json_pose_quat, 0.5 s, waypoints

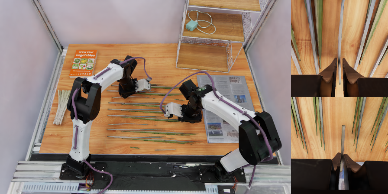R 226 -187 64, -1 17 -99, 100 1 -1, 3. L 383 138 25, 1 -17 -98, -100 -6 0, 5. Camera -168 8 960, 50 2 -86, 2 -100 -2
{"right": {"position": [0.226, -0.187, 0.064], "rotation": [0.061, -0.701, -0.709, -0.056], "gripper": 0.003}, "left": {"position": [0.383, 0.138, 0.025], "rotation": [0.061, 0.725, -0.683, 0.064], "gripper": 0.005}}

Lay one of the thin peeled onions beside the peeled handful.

{"right": {"rotation": [0.061, -0.701, -0.708, -0.056], "gripper": 0.001}, "left": {"position": [0.372, 0.152, 0.117], "rotation": [0.059, 0.723, -0.685, 0.070], "gripper": 0.002}}
